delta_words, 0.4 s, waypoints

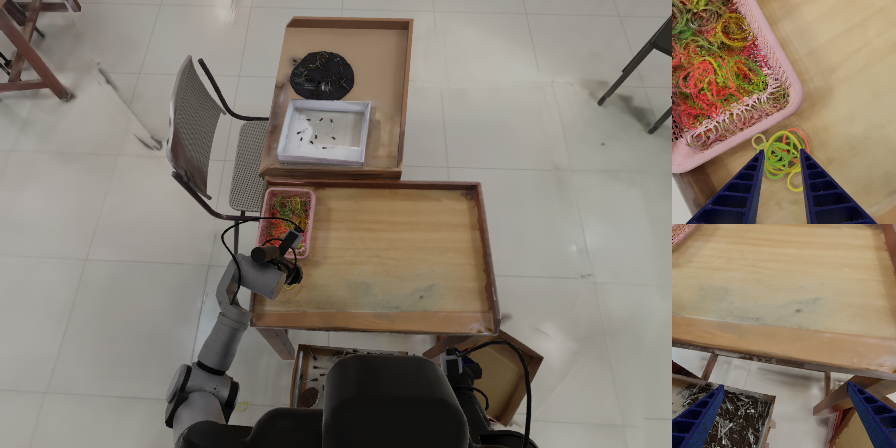R 251 1117 161, -13 58 80, 99 0 16, 103. L -128 1157 411, 21 87 44, 86 5 -52, 32. Camera 1221, 0 91 42, 100 0 0

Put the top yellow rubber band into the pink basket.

L left 15 up 23 away 64 ccw 1 tipleft 5 close 2
